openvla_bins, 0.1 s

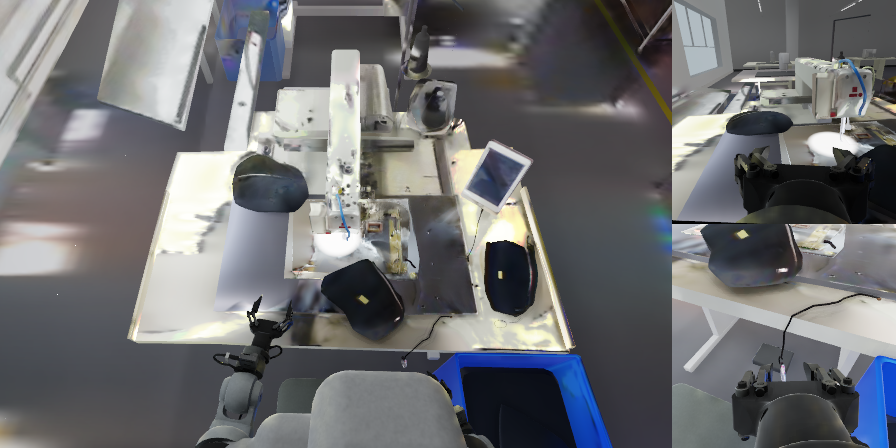R 277 490 1287, -26 -31 92, 93 -34 15, 45. L -176 221 1180, 18 -70 69, 98 15 -10, 89. Camera 1350, -1 -48 -88

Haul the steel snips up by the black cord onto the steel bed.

129 129 130 129 128 130 127 128 128 128 128 128 128 255
